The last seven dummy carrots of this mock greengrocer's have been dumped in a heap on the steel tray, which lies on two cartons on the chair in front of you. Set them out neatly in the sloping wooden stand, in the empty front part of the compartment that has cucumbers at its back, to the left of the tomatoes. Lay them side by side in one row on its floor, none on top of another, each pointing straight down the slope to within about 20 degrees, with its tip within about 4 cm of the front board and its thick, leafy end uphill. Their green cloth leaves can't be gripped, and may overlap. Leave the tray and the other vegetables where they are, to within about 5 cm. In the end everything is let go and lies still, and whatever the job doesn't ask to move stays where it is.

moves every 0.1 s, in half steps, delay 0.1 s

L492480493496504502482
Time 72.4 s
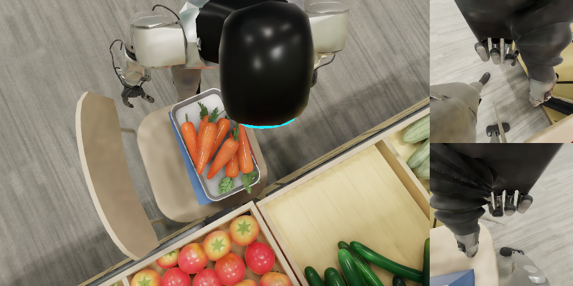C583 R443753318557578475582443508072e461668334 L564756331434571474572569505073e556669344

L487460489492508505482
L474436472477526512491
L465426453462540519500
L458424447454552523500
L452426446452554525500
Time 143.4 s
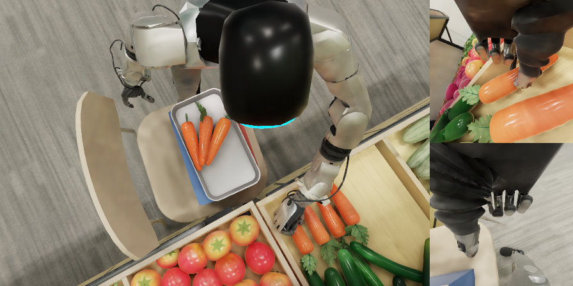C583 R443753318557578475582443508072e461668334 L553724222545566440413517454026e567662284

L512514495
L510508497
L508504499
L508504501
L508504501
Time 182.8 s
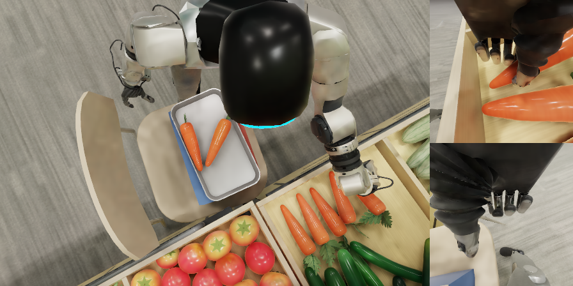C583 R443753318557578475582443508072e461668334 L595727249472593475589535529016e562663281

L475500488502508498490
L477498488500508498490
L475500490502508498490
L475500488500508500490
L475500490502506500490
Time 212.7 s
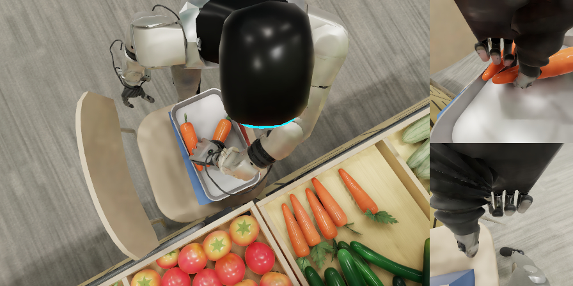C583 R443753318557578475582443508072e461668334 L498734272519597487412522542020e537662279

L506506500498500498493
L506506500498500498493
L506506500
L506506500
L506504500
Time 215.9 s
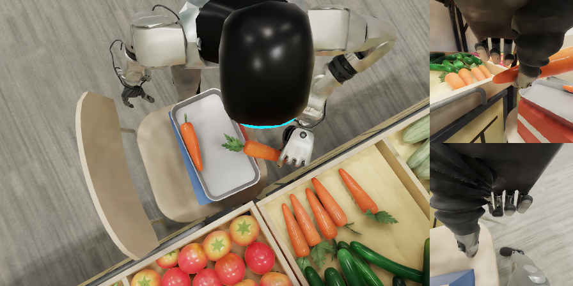C583 R443753318557578475582443508072e461668334 L545714267477593470487466407020e582661324

L574480479505426516490
L573482483507426517490
L575484485509426517490
L575486489511426517490
L575488491513428519490
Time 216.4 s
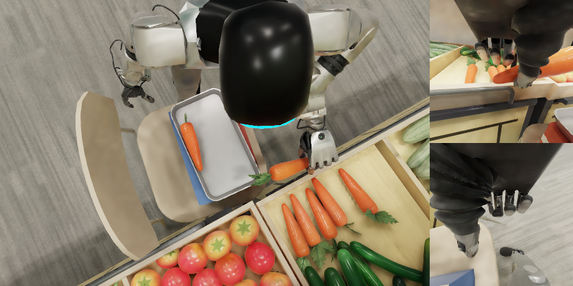C583 R443753318557578475582443508072e461668334 L560712264484592465543474414020e576665331

L577488492513428519490
L579490490514430521490
L581492492514430521490
L581494494516430523490
L580498498516430525490
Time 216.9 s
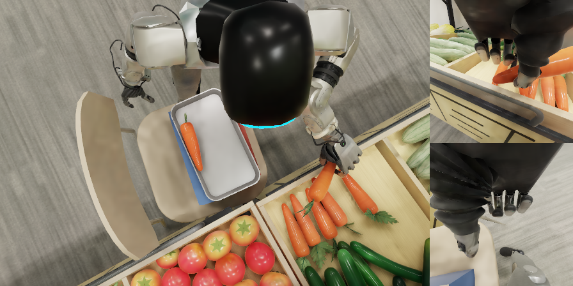C583 R443753318557578475582443508072e461668334 L575711261487594468584493446020e570671326

L584504500518430527490
L586508502520432532490
L586512502517434535490
L588514502517434537490
L584524502515438541490
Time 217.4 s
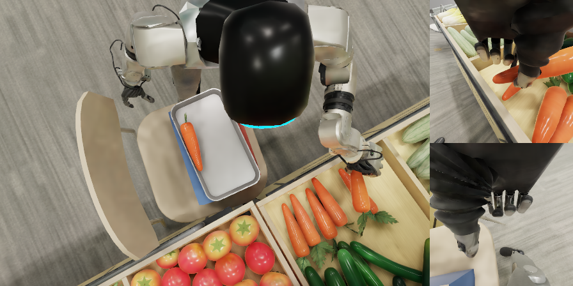C583 R443753318557578475582443508072e461668334 L591712258479593471598520493020e570672310

L584530502515440543490
L568542503511452537490
L554548504508464529490
L531552508505482516490
L522548508502492504490
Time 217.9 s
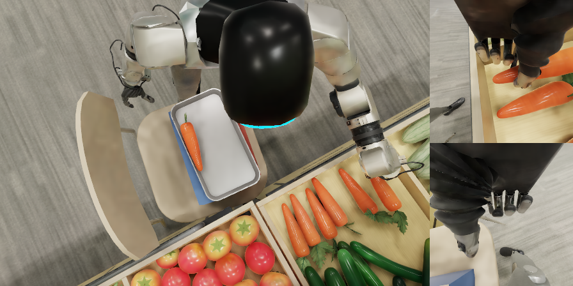C583 R443753318557578475582443508072e461668334 L604720257464588469584545530020e573666295

L514536505
L510524497
L512508495
L510500495
L510494495
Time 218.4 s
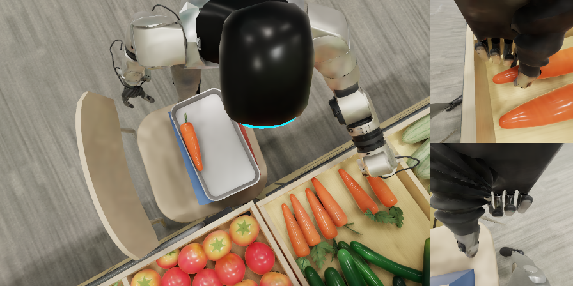C583 R443753318557578475582443508072e461668334 L605727259463587469582547533020e572664291

L510494495
L510494495
L510494495
L508494497
L506496498
L504496498
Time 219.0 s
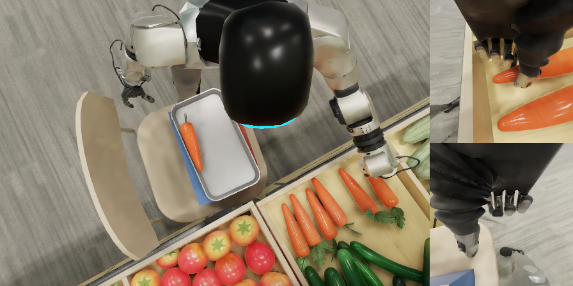C583 R443753318557578475582443508072e461668334 L606727258464588468583546532020e572664291

hold
hold
L500502496503500490490
L496504494505498482490
L490508493506496478490
L488508495508496478490
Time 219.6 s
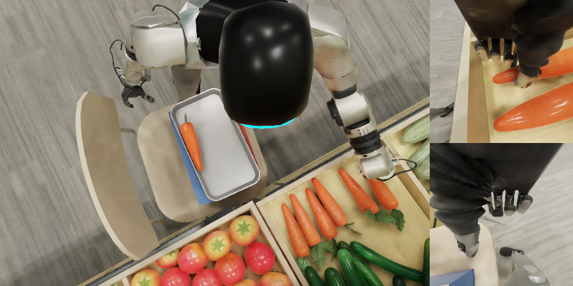C583 R443753318557578475582443508072e461668334 L606727257470590469586540532020e571665290

L486506495505496482490
L482504495505498488490
L480504493502498494490
L477504490
L479504490
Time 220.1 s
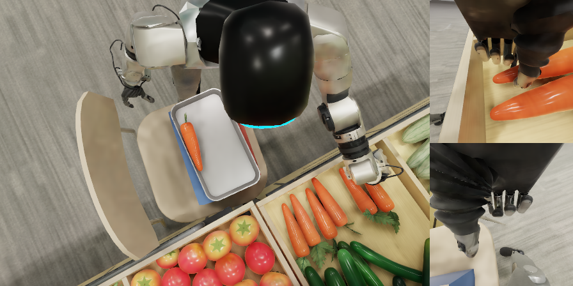C583 R443753318557578475582443508072e461668334 L603727255480594471589530536020e566666288

L480504493
L482506495
L484508495
L488510497
L488512497
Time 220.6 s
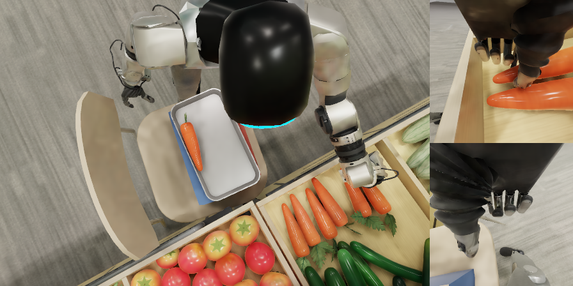C583 R443753318557578475582443508072e461668334 L601727254482594472589528537020e565665286

L488512497
L488512497
L490510497
L490510497
L500500500500500500490
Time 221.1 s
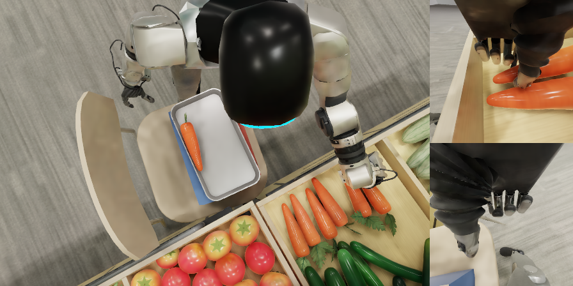C583 R443753318557578475582443508072e461668334 L601728254482595473589527537020e565665285

hold
hold
hold
L500502500500502500514
L502502500500502500506
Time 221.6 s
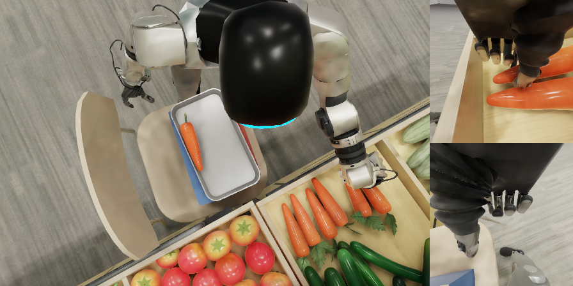C583 R443753318557578475582443508072e461668334 L601728254482594472588528537020e565664285

L502502502500500500507
L504500502
L504500502500500500508
L502500502502500500507
L502500502502500500505
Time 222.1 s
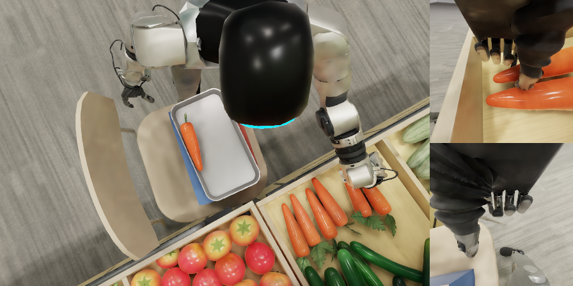C583 R443753318557578475582443508072e461668334 L601728254481594472588529537028e565664285

hold
hold
hold
L500490500
L500482500
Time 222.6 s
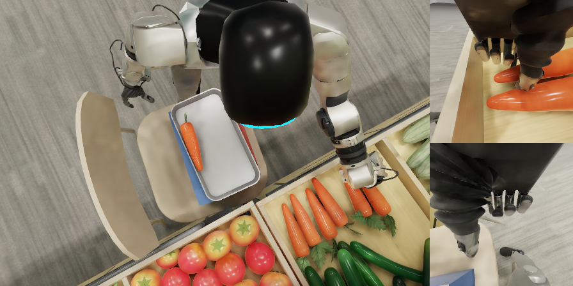C583 R443753318557578475582443508072e461668334 L601728254481594472588529537029e565664285

L500460498
L496444496
L494456496
L496476496
L498496500
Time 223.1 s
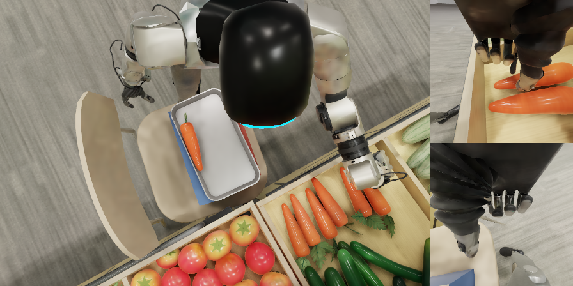C583 R443753318557578475582443508072e461668334 L602720254481594472588528538029e566666288

hold
hold
hold
L484488503496508496519
L470476504493516491519
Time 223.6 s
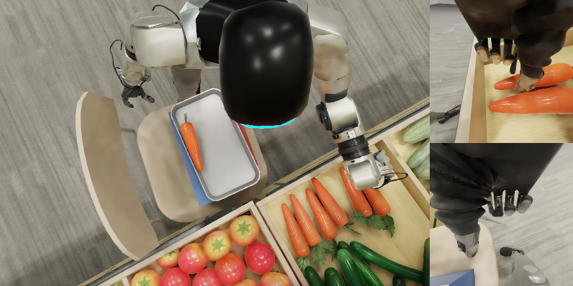C583 R443753318557578475582443508072e461668334 L601720254482594472588528537034e566667290

L444466504485536483511
L426462499478552478500
L412466498476564476500
L408468493474568478500
L408474495476570478500
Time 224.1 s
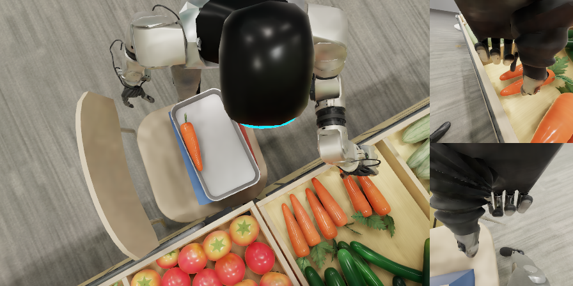C583 R443753318557578475582443508072e461668334 L589716257485594469598517504046e563675306

L406480495477572480500
L406486497479572482500
L410488499481572485500
L408492503485572485500
L410494503487572485500e521482538
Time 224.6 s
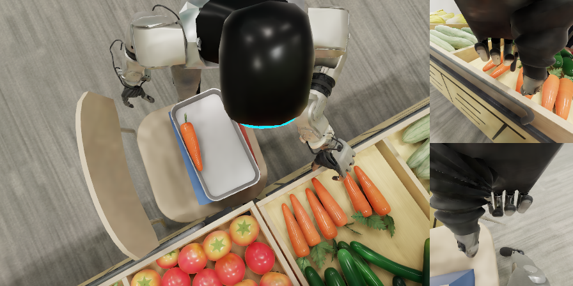C583 R443753318557578475582443508072e461668334 L570713258481592466587501452046e566674322

L407498507489574487500e522482526
L409500509491574485500
L411502512495574486500
L411508516499572484500
L412510518501572484500
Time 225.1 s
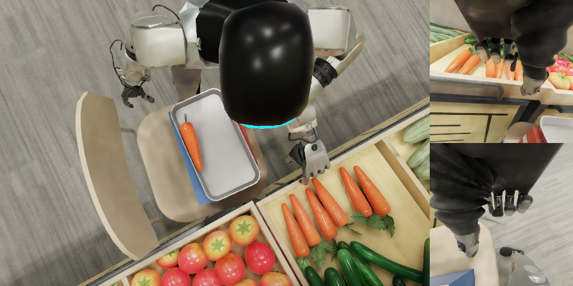C583 R443753318557578475582443508072e461668334 L551712259474593473548488413047e573670324

L412512520501570482500
L414514522503570480500
L414514522503570480500
L416516522506570478500
L414516522506570476500
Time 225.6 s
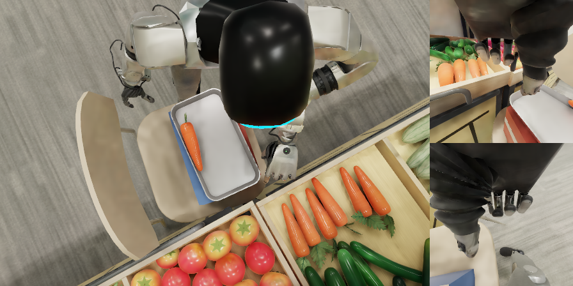C583 R443753318557578475582443508072e461668334 L532713261477596486494485401047e577668314

L416518522506570474500
L418518524504570474500
L414518524506568472500
L414518522504568472500
L416520520504566470500
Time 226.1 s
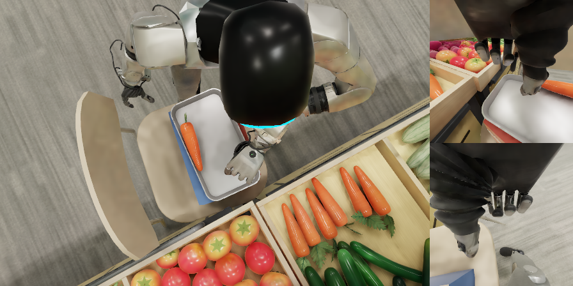C583 R443753318557578475582443508072e461668334 L512715264491600497442492419047e572668300

L416522522504566468500
L416522518502564468500
L412522518500564468500
L429520515502544476500e420498466
L443518514505528482500
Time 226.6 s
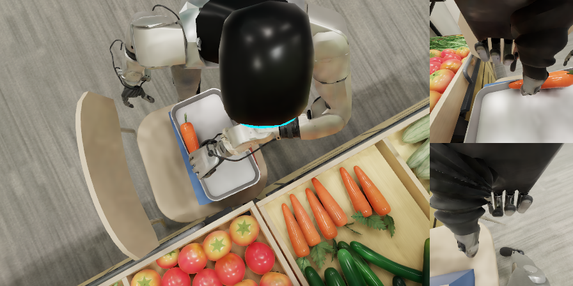C583 R443753318557578475582443508072e461668334 L493718268512599494410509457047e558667285

L472510504505510492500
L482500495
L492496495
L492494495
L490492497
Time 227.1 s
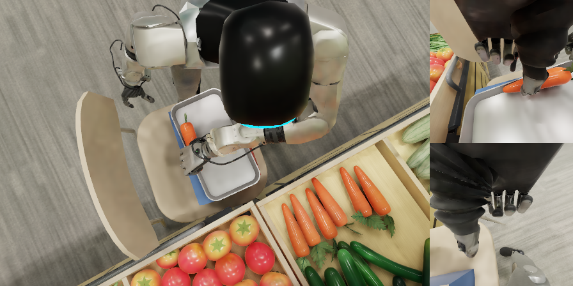C583 R443753318557578475582443508072e461668334 L489721269519598493407516466047e551667283

L490492497
L492494495
L494496496
L496498498
hold
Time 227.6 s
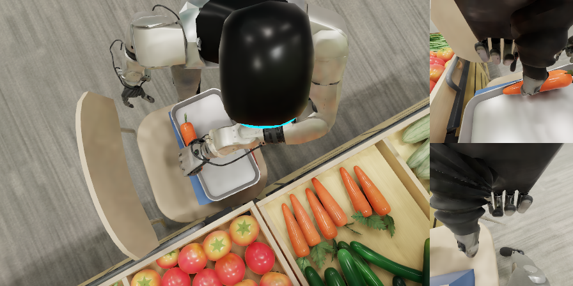C583 R443753318557578475582443508072e461668334 L488721268518598495408515465047e550667283

hold
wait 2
L500508500
L502516500
L504522500
L506526502
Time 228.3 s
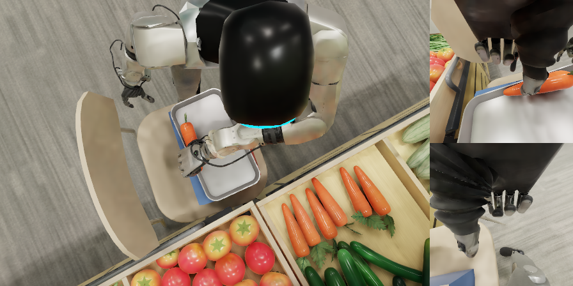C583 R443753318557578475582443508072e461668334 L487722268517598495408514464047e550668284

L504520502
L504522502
L504524504
L506526504
L506520504
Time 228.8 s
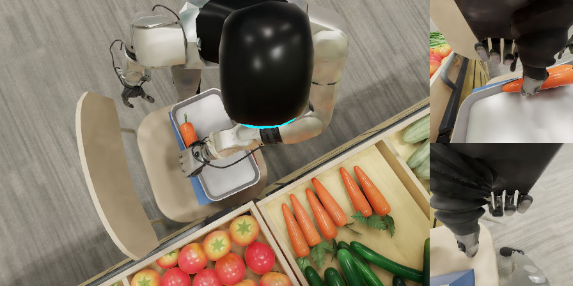C583 R443753318557578475582443508072e461668334 L488726268517598495408514464047e549668285

L504520502
L502522504
L504522504
L506518504
L508512507498500498500
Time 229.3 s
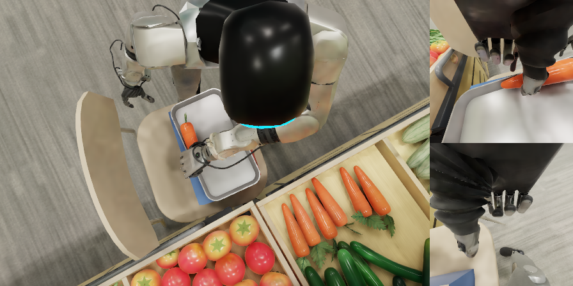C583 R443753318557578475582443508072e461668334 L488729267517598495408514464047e547669286

L507506509498498498500
L511504509498494498500
L515502509498492498500
L519504511498490498500
L519504511498488498500
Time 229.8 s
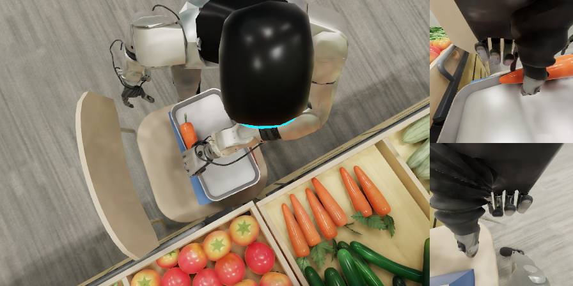C583 R443753318557578475582443508072e461668334 L490730269518598496410515460047e548670287

L517508511498488500500
L517510511498488500500
L514510507498492500500
L512508507498492500500
L513510509498492500500
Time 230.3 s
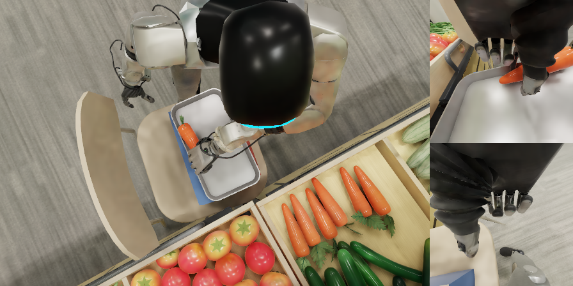C583 R443753318557578475582443508072e461668334 L493732271518598498414515452047e551672290

L511508509498494500500
L506502504
L502500504
L502500504
L502500504
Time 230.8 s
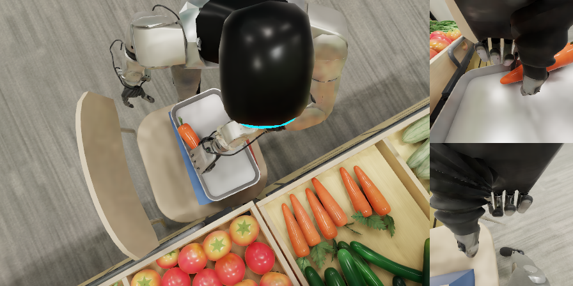C583 R443753318557578475582443508072e461668334 L495733271518598498416515448047e552673292

L502500506
L502502504
L500502504
L502502504
hold
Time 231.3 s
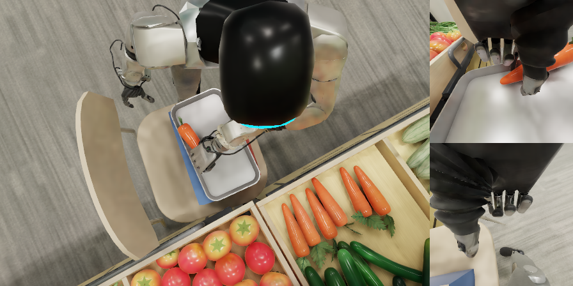C583 R443753318557578475582443508072e461668334 L495733271518598498415514449047e552673292

hold
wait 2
L498504506508488507500
L495506512515476515500
L493508514522464524496
L493510510524460526500
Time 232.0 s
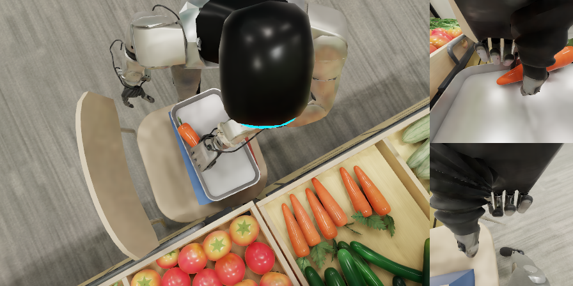C583 R443753318557578475582443508072e461668334 L495734274513599504418513444047e552674294

L493510508522464522495
L493508508521468520500
L496506504515478513495
L498506504509484511500
L498504502506492506469
